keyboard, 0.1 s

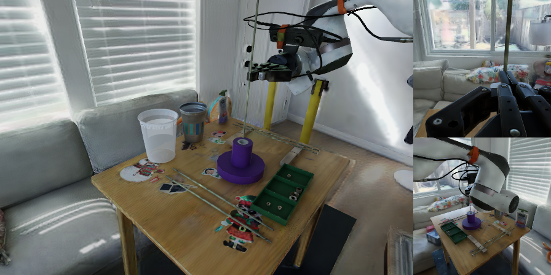R 113 148 581, -70 -1 -71, -71 0 70, 4. Camera 424, 1 48 88, 100 -2 0

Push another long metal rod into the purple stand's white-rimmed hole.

> a1 f4 w1 x4
